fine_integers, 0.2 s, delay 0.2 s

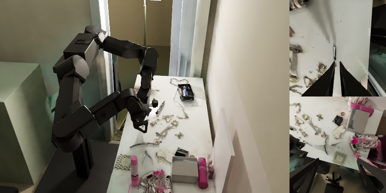R 358 -338 237, 32 9 -94, 25 -97 0, 99. L 323 -91 42, -3 -1 -100, -96 27 2, 12. Camera 455 -1309 1062, -8 82 -56, 100 9 0
35762,-33796,23726,-30268,-3809,-5203,9933,32330,-9052,4196,18841,-24754,-87,1175

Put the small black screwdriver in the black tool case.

35771,-33803,23739,-30273,-3794,-5231,9919,32590,-9938,4692,18889,-25052,59,1224
